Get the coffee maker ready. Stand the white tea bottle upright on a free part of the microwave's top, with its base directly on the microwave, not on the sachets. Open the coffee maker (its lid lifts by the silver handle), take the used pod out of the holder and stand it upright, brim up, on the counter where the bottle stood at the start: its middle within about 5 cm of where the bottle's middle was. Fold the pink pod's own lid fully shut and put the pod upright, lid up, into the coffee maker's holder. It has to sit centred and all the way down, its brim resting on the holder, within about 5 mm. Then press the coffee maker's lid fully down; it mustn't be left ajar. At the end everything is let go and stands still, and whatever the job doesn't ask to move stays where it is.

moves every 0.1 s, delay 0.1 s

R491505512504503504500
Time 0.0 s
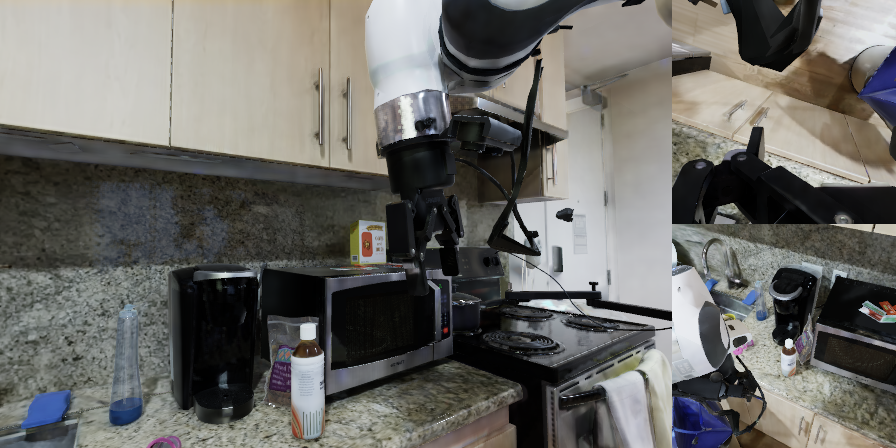C497 R526516352514599507436514424087e633447323

R482510524508506508500
R470518543514510513500
R463524557517513517500
R458528565520515519500
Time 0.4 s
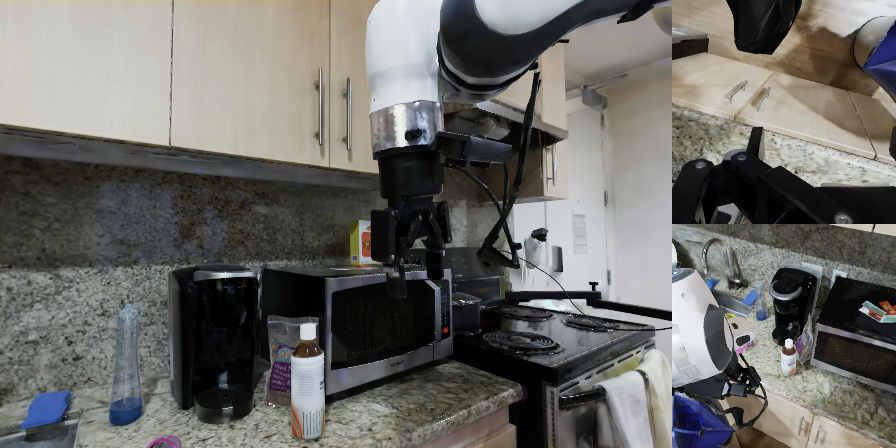C497 R519518359506599514430514430087e632447323

R457530567521516520500
R456530565521516520500
R455530564521516521500
R455531562522515521500
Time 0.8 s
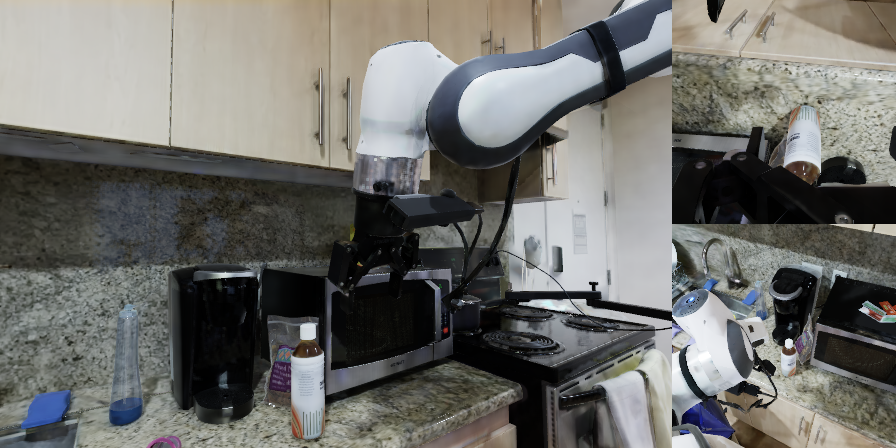C497 R508525377491594532419512443087e628447324

R455533562522514521500
R460537554521512520500
R463540548520509518500
R472541535518505515500
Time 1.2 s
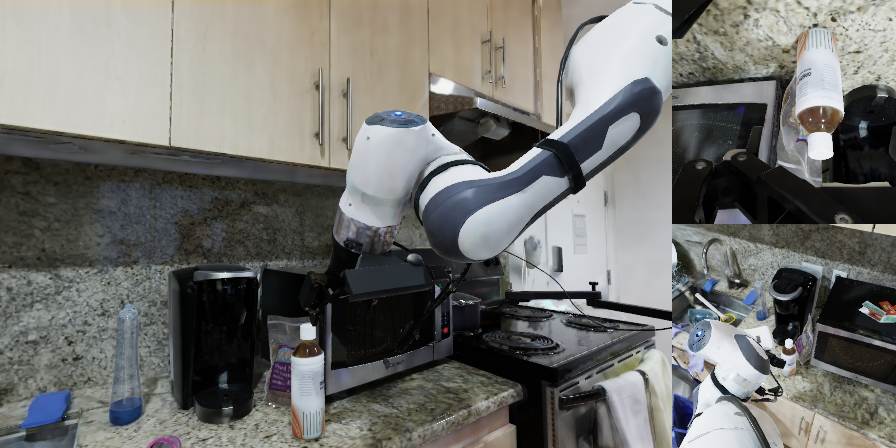C497 R494536398479578559409506459087e617448331

R479539525516502512500
R483530516512501510500
R486522511509500508500
R490510507506500505500
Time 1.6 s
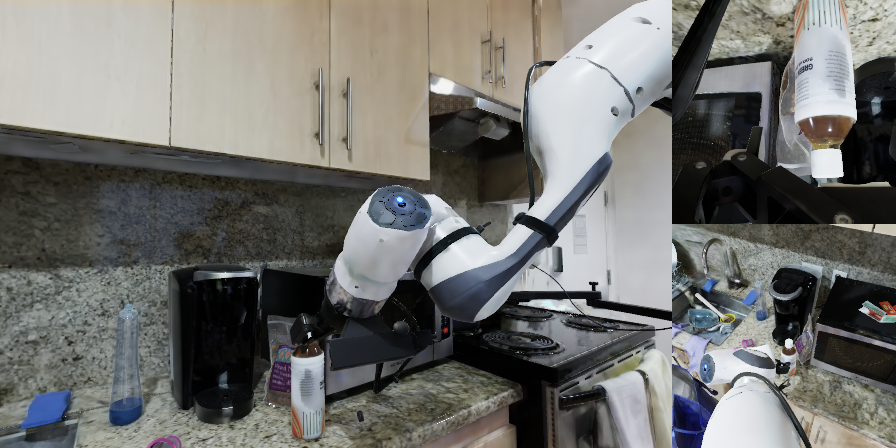C497 R489549406473564571407502463087e607450339

R493501505504500503500
R495496504503501502500
R496494504
R497494503
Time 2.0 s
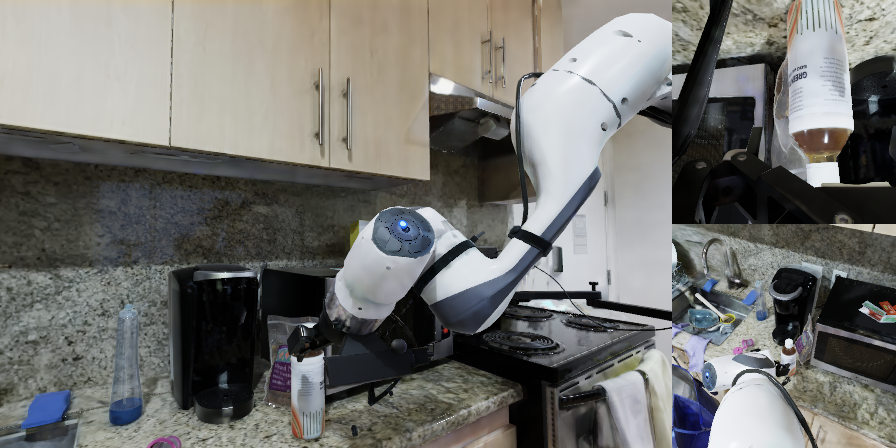C497 R488552406471562573407500462087e605451341

R498495504
R498497503
R499499503
hold
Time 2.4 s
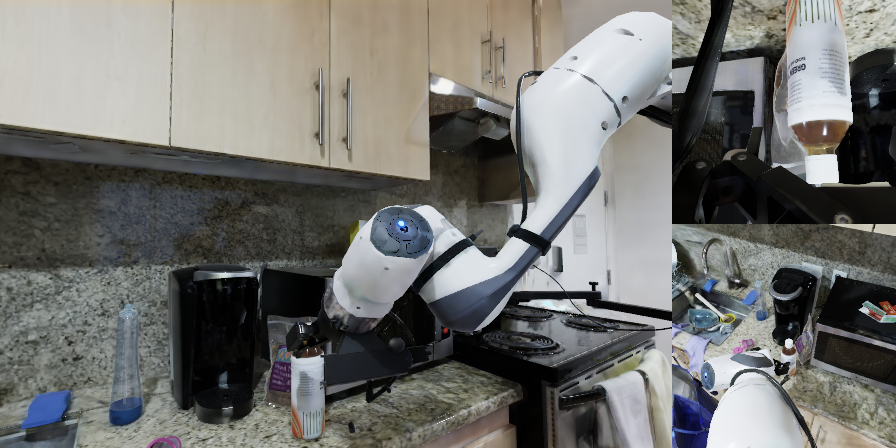C497 R487550407470560574407500463087e605451341

hold
hold
hold
hold
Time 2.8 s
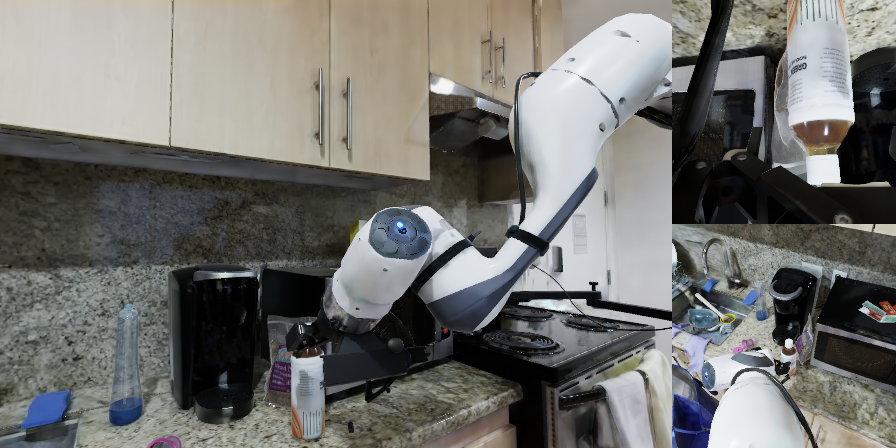C497 R487550408471560574407500463087e604451341

hold
R495505505
R490511511
R486520521
R483528529
R483531533
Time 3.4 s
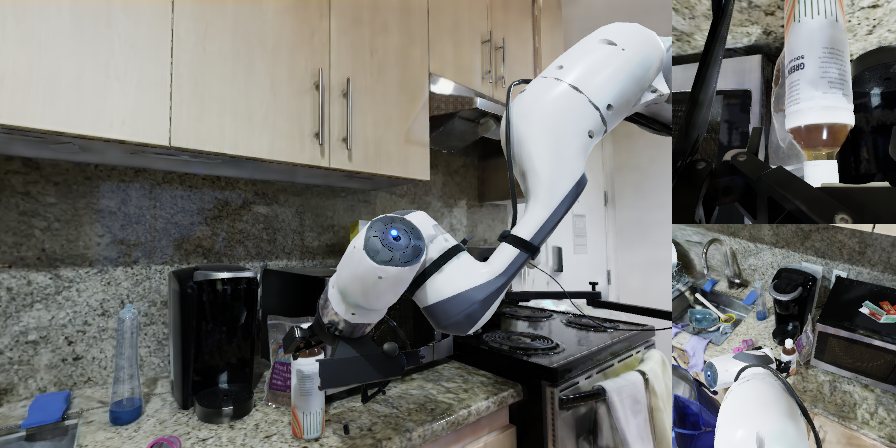C497 R485553410470559575407500463087e602453344

R484532535
R485526529
R487521523
R490513513
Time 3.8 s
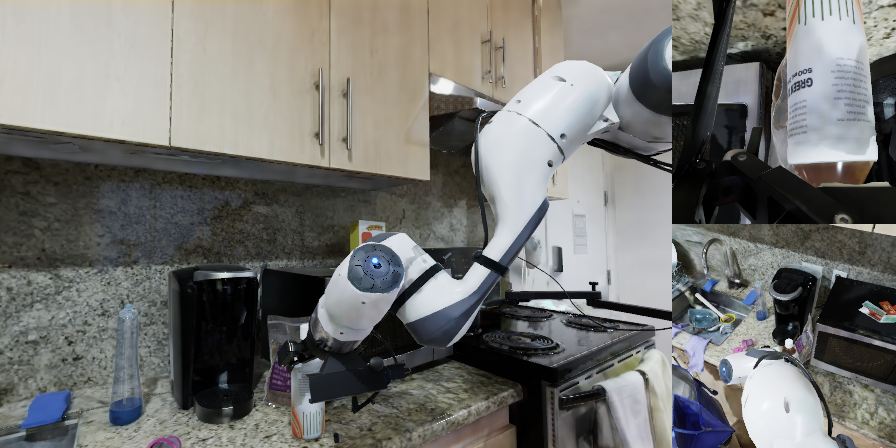C497 R482560419471560575407501464087e596457352

R493507506
R496502502
hold
hold
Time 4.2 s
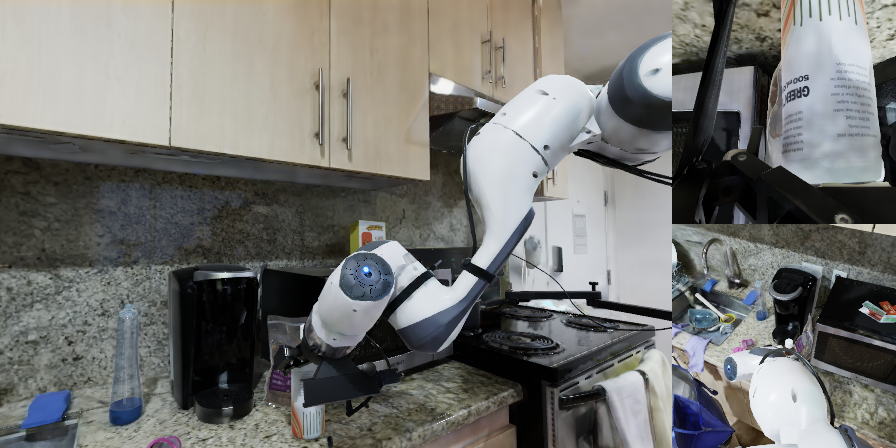C497 R480563422471560575407500464087e593459355

hold
R500501498
R500501498
hold
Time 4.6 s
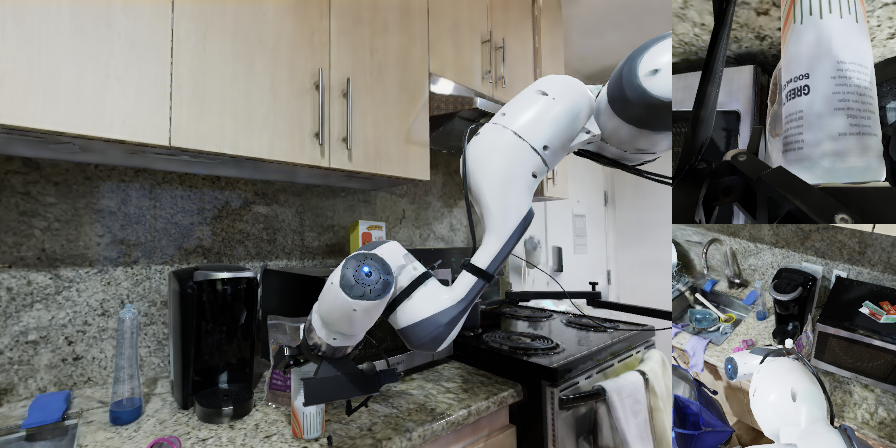C497 R479563423471560575407500464087e593459355

hold
hold
hold
R501499499500500500460
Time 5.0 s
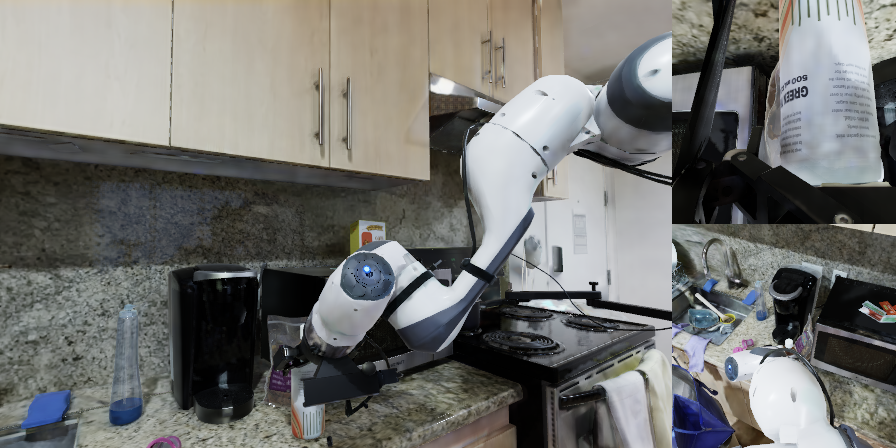C497 R479564422471560574407500463087e593459355

R501499499500500500460
R501499499500500500460
R501499500500500500460
R501499500500500500460
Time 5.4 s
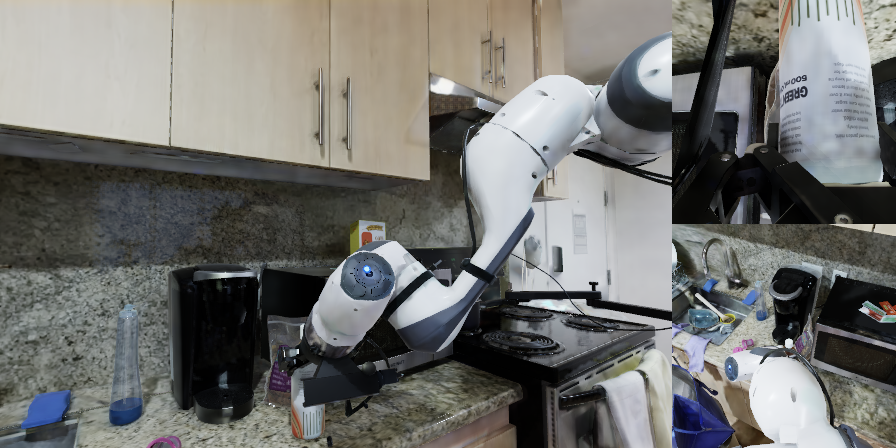C497 R479564422471560574407500463066e593459355

R502499500500500500460
R502485500500500499460
R502471500500500499460
R502444500
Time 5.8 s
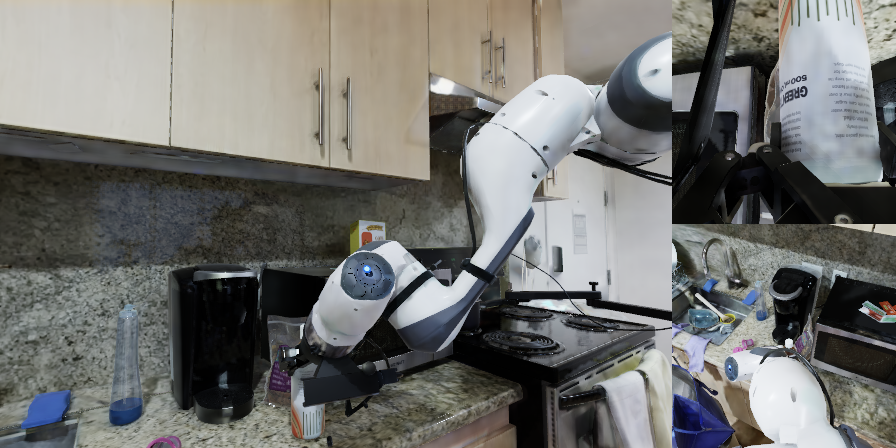C497 R479563422471560574407500463064e593459354

R503418501
R504398503
R506390504
R508390503
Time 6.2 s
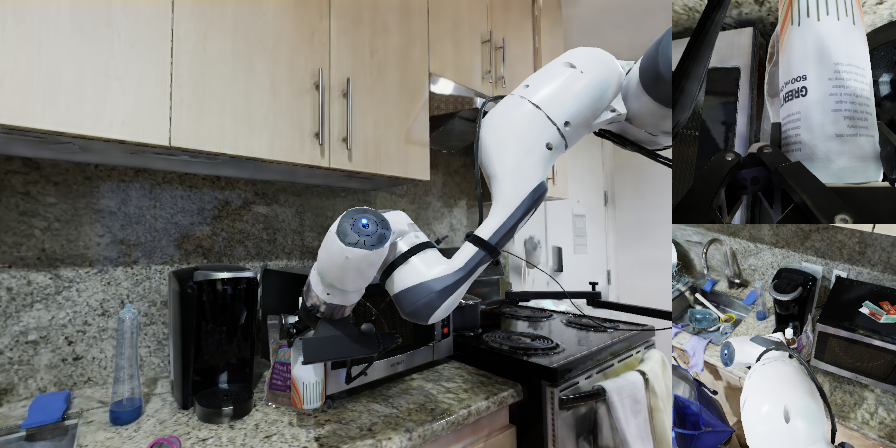C497 R479550422471562573407500464063e598456350

R509395502
R509399504
R509401507501499499490
R509405519501498498490
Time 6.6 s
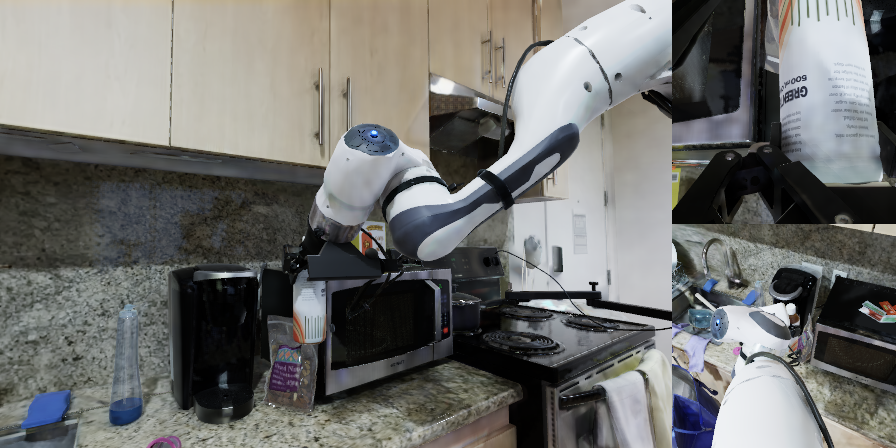C497 R480516423469560573407498462063e609450340

R509409530501497498490
R509423550501494498490
R507436565500491498490
R504458579500487498490
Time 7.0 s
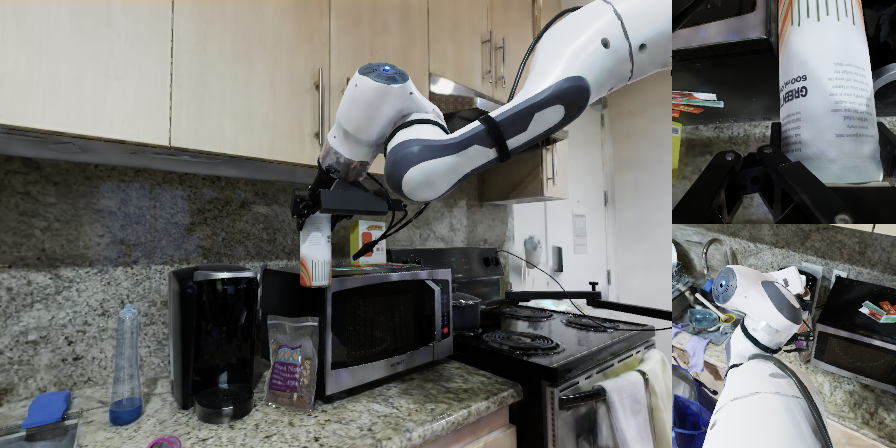C497 R483491431466560573409499458063e613449337

R498474588500484499490
R493487590500483499490
R488494589500483500490
R485496578500485501490
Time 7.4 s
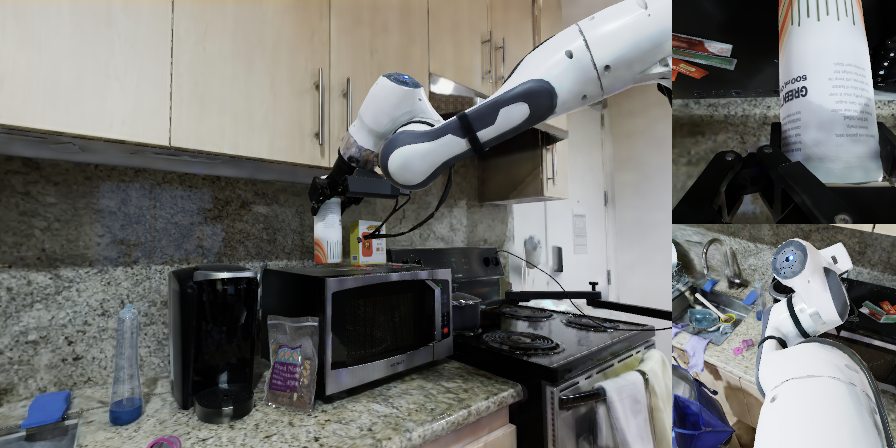C497 R487484452459561568415500448063e612450343

R484496567500487501490
R484500546500490501490
R483503528500493502490
R484500513500495503490
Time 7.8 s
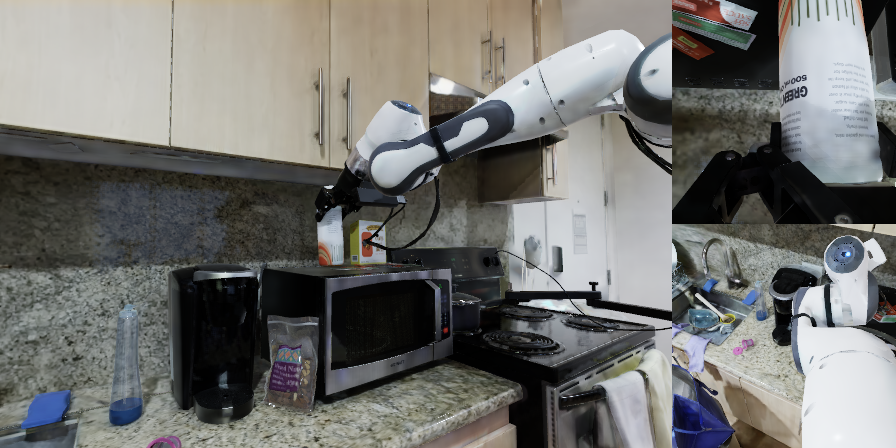C497 R488487474452562563421502438063e606455356

R485496505500496503490
R488492502500497503490
R490490502500498502490
R492490503500498502490
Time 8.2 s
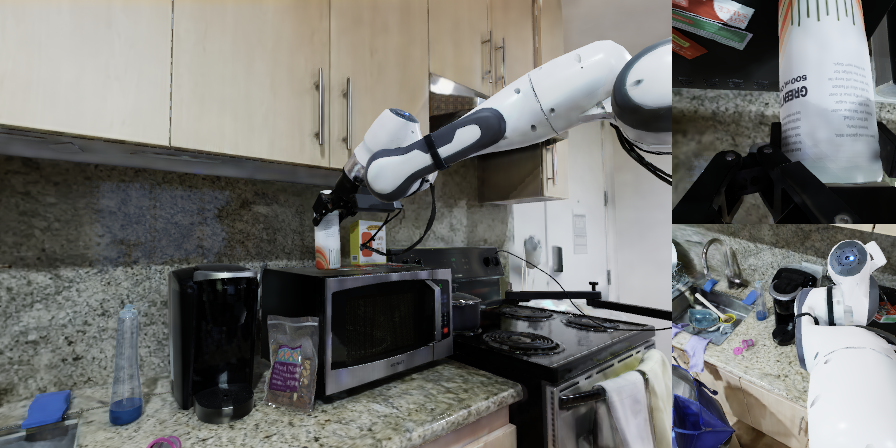C497 R486489475451561562423502437063e604456358

R492491503
R493493503
R495496503
R497500503
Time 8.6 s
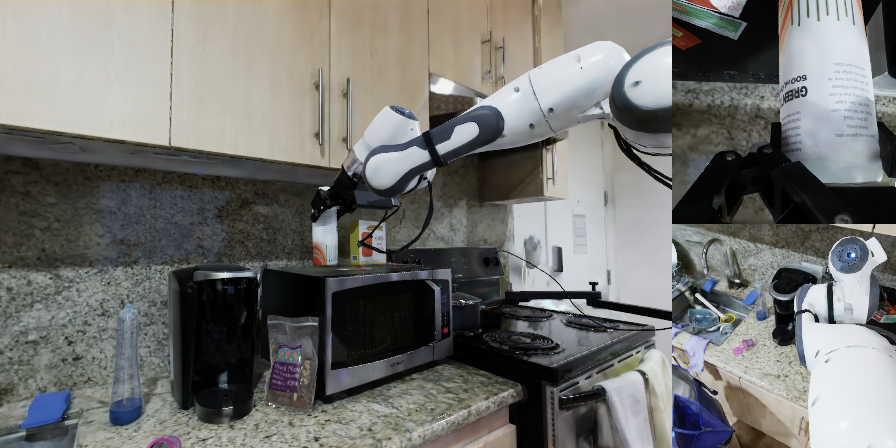C497 R484486475449560561424500436063e604456359

R499501501
hold
hold
R502500498
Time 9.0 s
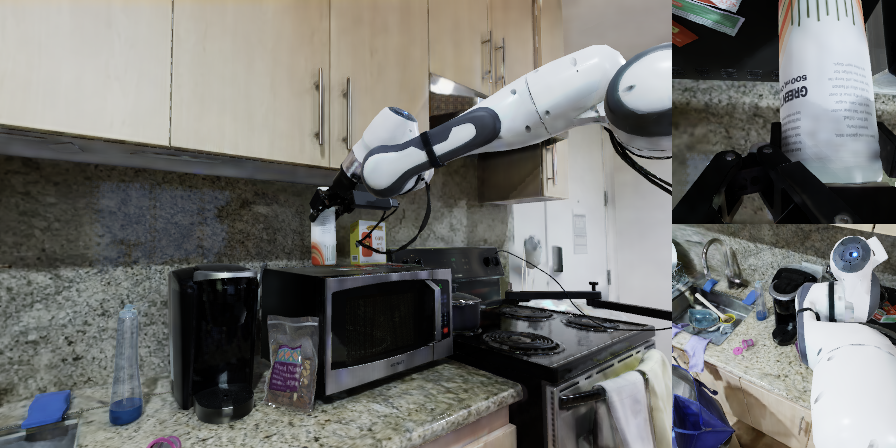C497 R483486476448560561424500435063e603457360

R502500498
R502500499
R502500499
R502500499
R502500499
R502500499
R502504499
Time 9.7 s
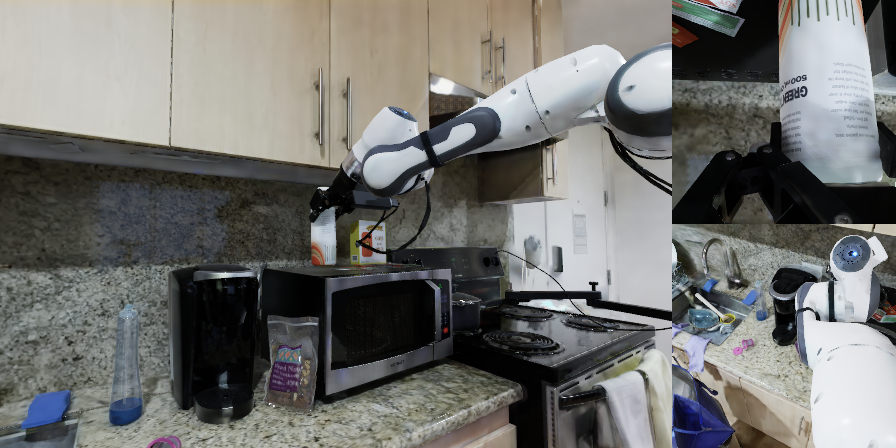C497 R483486476448560561424500435063e603457360

R501507499
R501511499
R501514499
R501516499
R501516499
R501512500
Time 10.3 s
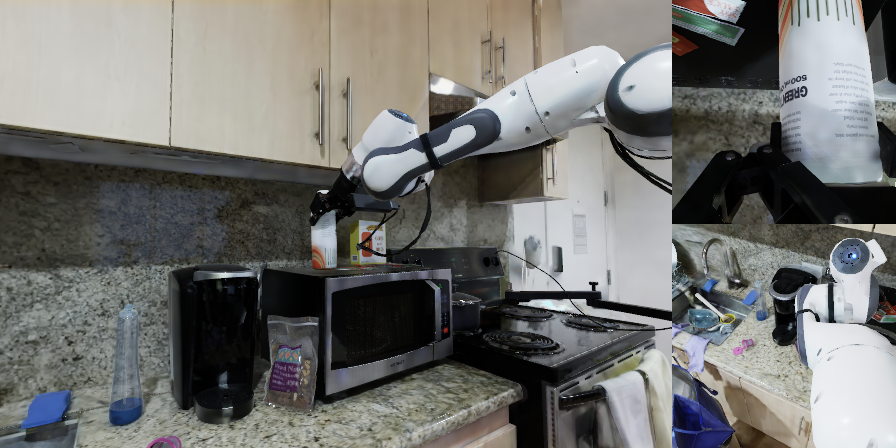C497 R484489476449561560424500435063e603457360

R500508501
R500504501502500502525
R500503501502500502525
R500503501502500502525
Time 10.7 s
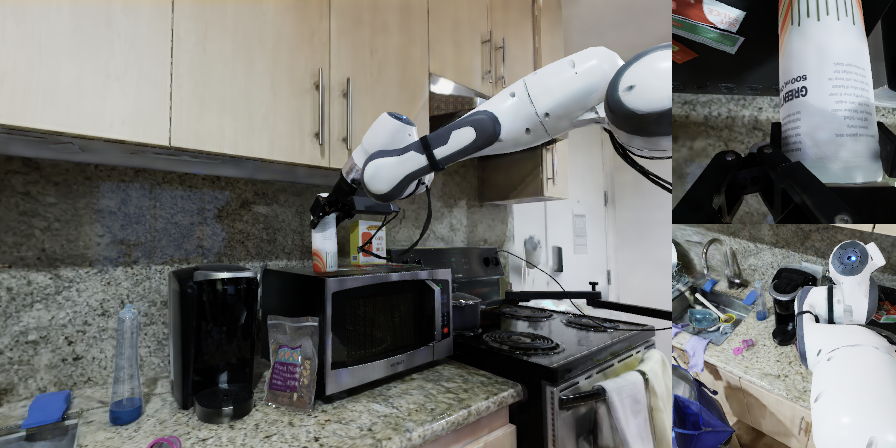C497 R484491476449562560424500435066e603457360

R501506501501500501518
R502510501500501500509
R502511500
R502510500
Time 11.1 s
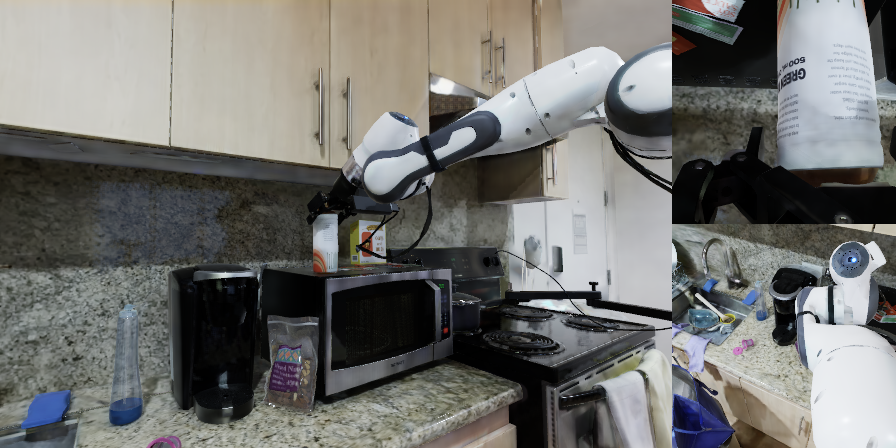C497 R483490476448560560424500435088e603457360

R501506499
R500503499
hold
hold
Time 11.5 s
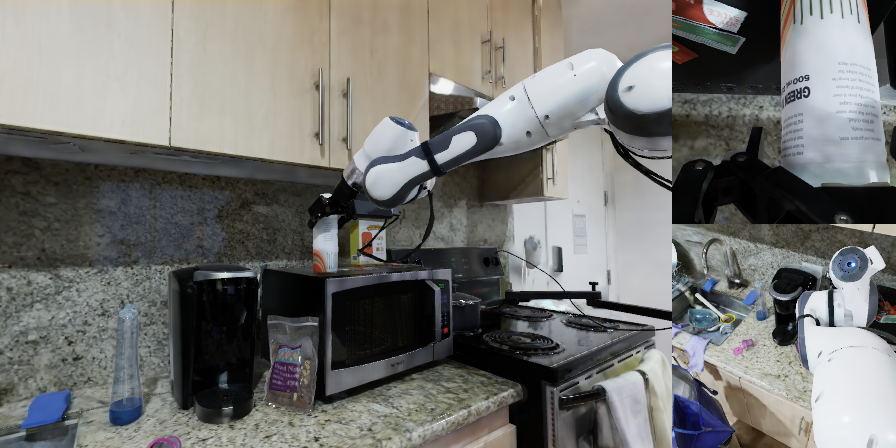C497 R484492476448561561424500435088e603457360

hold
hold
hold
hold
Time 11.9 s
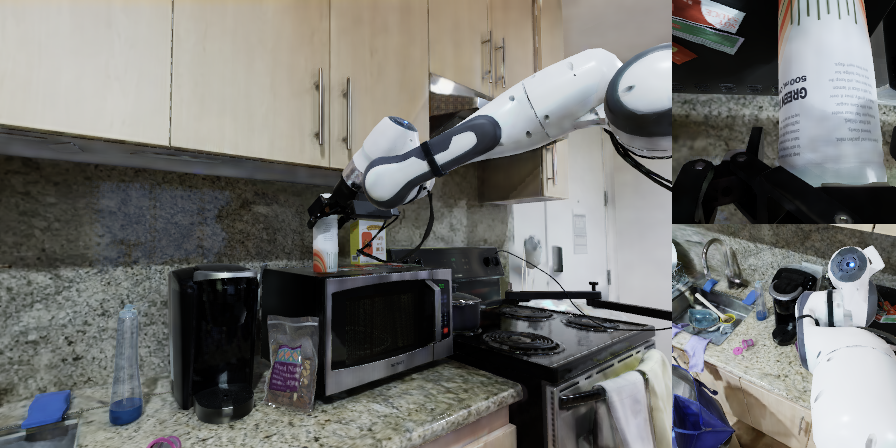C497 R484492476449561561424500435088e603457360

R509498489
R518499478
R532500458
R543502441
R526506428
R505511421
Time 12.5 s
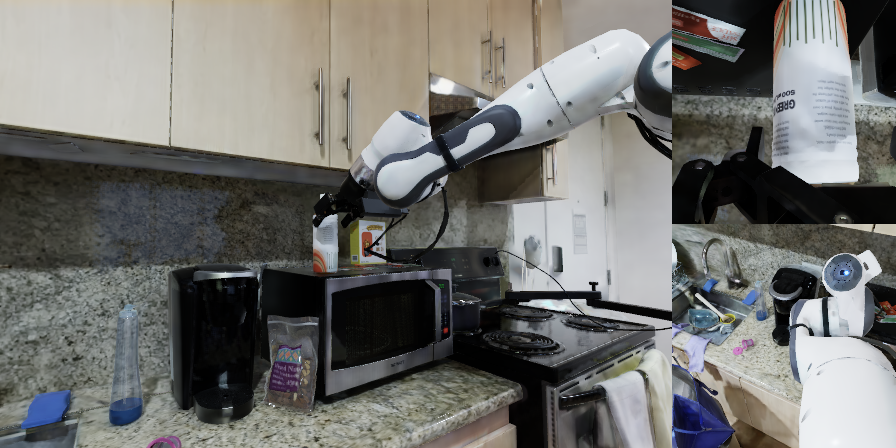C497 R489491467448560561424500435088e608453352

R478515421499500500460
R459519425500499501460
R449520433501498501460
R446519439501498502460
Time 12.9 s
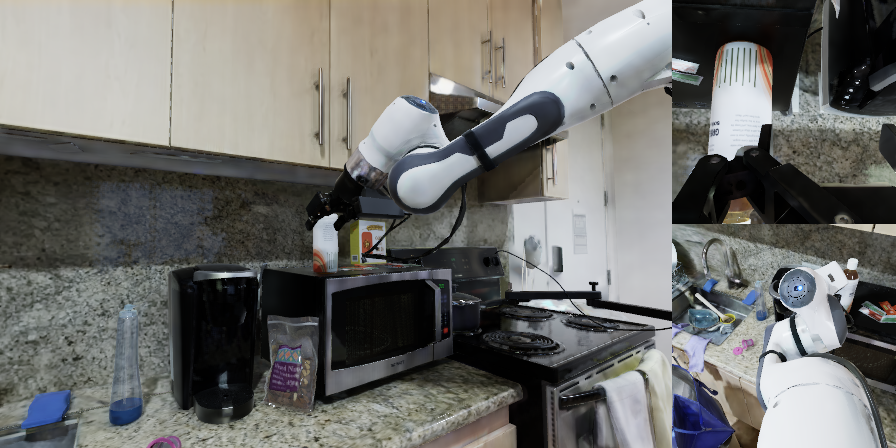C497 R483494443447559561424500435072e613449342

R445516445502498502460
R445515450502498502460
R448512458502499502460
R451508465502500502461
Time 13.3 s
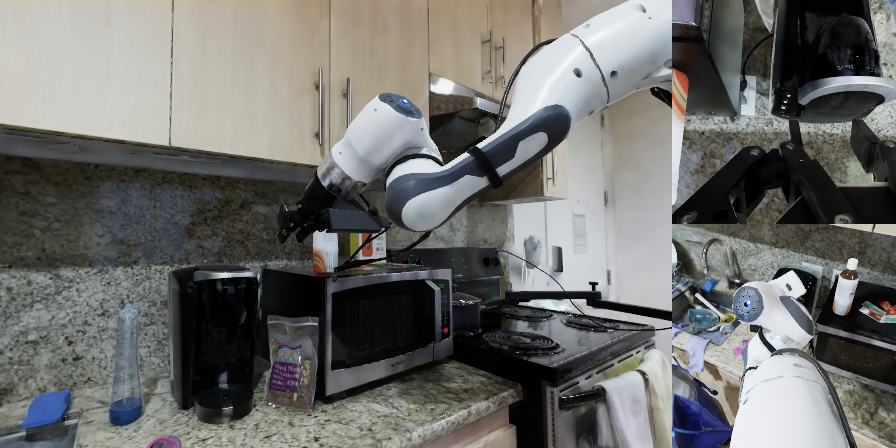C497 R468499423443555561427500432035e610450342

R458505476501500502470
R464503483501501501479
R475501493501501501488
R483499500
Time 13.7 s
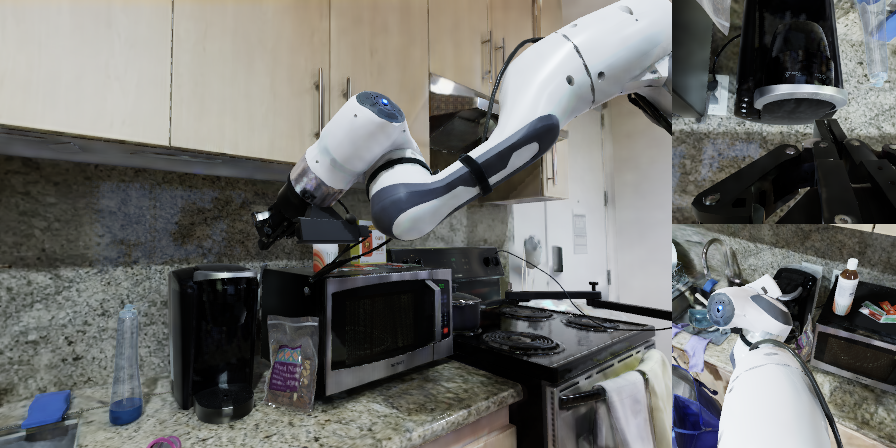C497 R458502413441553560428500430002e605451343

R489498505
R492498506
R493498506
R493498505
